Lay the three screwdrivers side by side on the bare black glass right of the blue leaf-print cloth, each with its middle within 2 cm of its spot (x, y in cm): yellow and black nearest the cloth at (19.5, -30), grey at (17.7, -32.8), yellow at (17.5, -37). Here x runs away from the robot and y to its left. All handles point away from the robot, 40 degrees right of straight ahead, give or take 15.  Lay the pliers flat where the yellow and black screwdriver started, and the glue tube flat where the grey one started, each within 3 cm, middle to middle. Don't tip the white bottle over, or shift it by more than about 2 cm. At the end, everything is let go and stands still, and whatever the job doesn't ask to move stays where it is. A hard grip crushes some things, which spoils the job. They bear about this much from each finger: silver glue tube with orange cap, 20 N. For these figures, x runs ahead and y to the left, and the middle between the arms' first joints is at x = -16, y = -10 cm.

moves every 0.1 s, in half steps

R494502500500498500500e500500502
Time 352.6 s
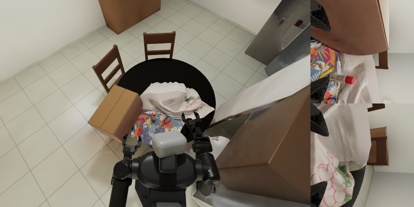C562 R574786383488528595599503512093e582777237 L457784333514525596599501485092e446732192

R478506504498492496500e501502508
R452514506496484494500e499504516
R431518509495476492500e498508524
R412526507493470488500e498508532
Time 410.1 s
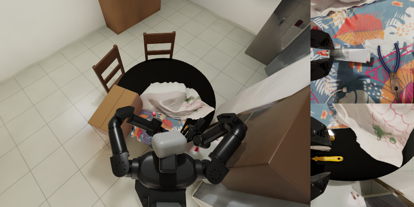C562 R591808348535585539575500434059e620695317 L507825355507596525449525418016e442712336

L500528498500504500500
L502522498
L500514500
L500514500
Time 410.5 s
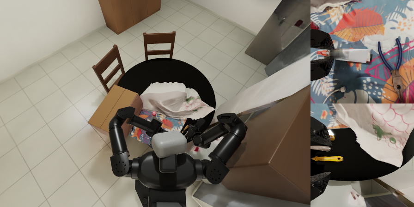C562 R591808348535585539575500434059e620695317 L507829355507597525447525419016e442714336

L502514500
L502518498
L504518500
L502512500
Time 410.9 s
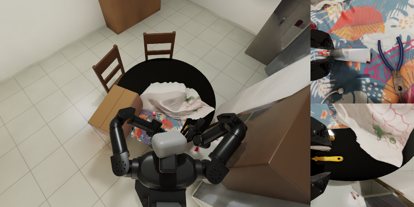C562 R591808348535585539575500434059e620695317 L507831355507596525447525419016e443716336

L502506500500502500514
L502504498500502500514
L500502498500500500512e494510498
L502500500500500500505e494510496
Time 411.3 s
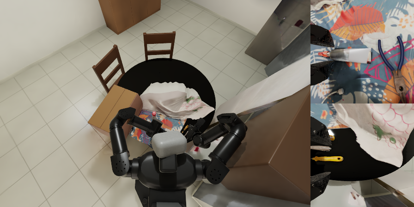C562 R591808348535585539575500434059e620695317 L507832355507596525447525419029e443716336

hold
hold
hold
hold
hold
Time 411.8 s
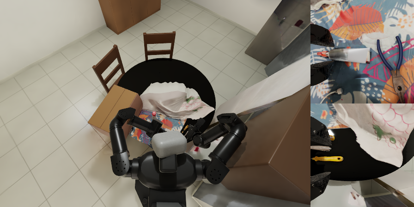C562 R591808348535585539575500434059e620695317 L507832355508596525447525419029e443717336

hold
hold
hold
L498478500500500500531
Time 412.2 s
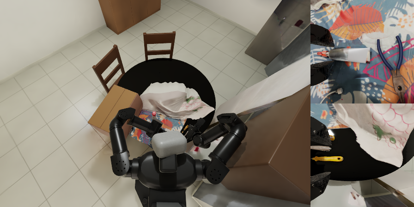C562 R591808348535585539575500434059e620695317 L507831354507597525447525419032e442716336

L500454500500500500531
L502422506502500498524
L502402506502500498509
L502398506
